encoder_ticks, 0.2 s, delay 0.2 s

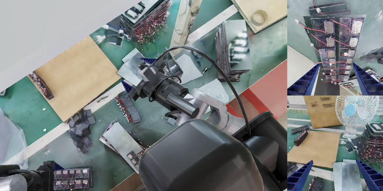R joints 4 -22 26 -138 8 55 -66, 408 -116 195, 89 23 -39, 25 -97 0, 103. L joints -11 67 -14 -105 81 88 11, 247 322 84, -14 -21 -97, 84 -55 0, 80. Camera 148 22 1119, 17 -12 -98, -59 -81 0
2092,1796,2344,475,2145,2671,1295,103,1918,2812,1892,854,2975,3053,2170,80

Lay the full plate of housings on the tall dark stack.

2003,1834,2324,413,2093,2947,1315,103,1910,2828,1911,802,2995,3071,2101,76
